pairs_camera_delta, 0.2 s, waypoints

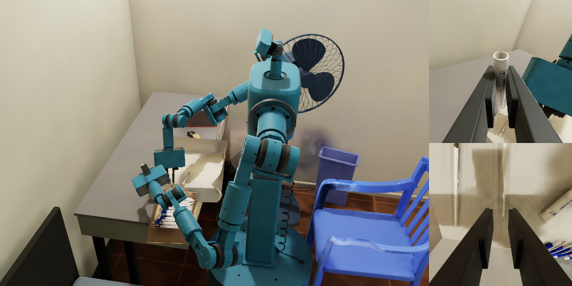R -208 178 1969, 3 95 30, 98 -8 18, 15. L -306 110 1810, -37 -41 84, 88 -45 17, 9. Camera 1290, 0 -83 -56

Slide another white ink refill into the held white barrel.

R: position x=+1 y=+10 z=+3 rotation rx=-0.8 ry=+0.1 rz=+0.3 grip=-1 | L: position x=+0 y=+0 z=+0 rotation rx=+0.0 ry=+0.0 rz=+0.0 grip=-9
